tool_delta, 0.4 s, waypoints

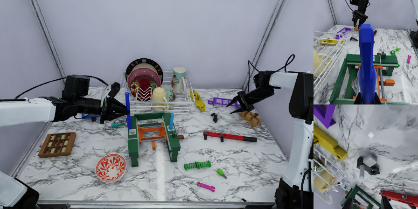R 381 562 646, -60 77 21, 42 53 -74, 34. L -109 433 477, 93 31 18, 20 -2 -98, 13. Camera 652, 1 64 77, 100 -2 0

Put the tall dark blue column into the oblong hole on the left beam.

R500500500500500500501 L504509507495507505487
